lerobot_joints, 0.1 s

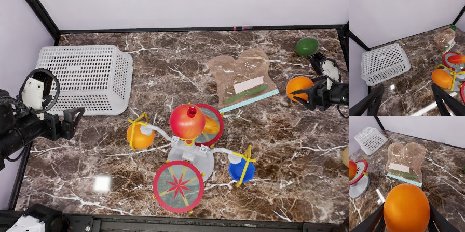R joints 0 95 62 -22 -43 -25, 401 -307 138, 46 65 -60, 66 -71 -26, 65. L joints -15 51 63 -47 4 3, 269 313 291, 75 -28 -59, -35 -94 0, 93. Camera -6 -5 850, 41 8 -91, 4 -100 -7
{"right_j1.pos": 0.3, "right_j2.pos": 94.9, "right_j3.pos": 61.8, "right_j4.pos": -22.0, "right_j5.pos": -42.5, "right_j6.pos": -25.4, "right_grip.pos": 68, "left_j1.pos": -15.4, "left_j2.pos": 51.2, "left_j3.pos": 62.7, "left_j4.pos": -47.3, "left_j5.pos": 3.5, "left_j6.pos": 2.9, "left_grip.pos": 98}

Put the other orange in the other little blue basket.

{"right_j1.pos": 0.7, "right_j2.pos": 83.6, "right_j3.pos": 53.7, "right_j4.pos": -36.3, "right_j5.pos": -53.9, "right_j6.pos": -31.5, "right_grip.pos": 57, "left_j1.pos": -15.4, "left_j2.pos": 51.2, "left_j3.pos": 62.7, "left_j4.pos": -47.3, "left_j5.pos": 3.5, "left_j6.pos": 2.9, "left_grip.pos": 98}
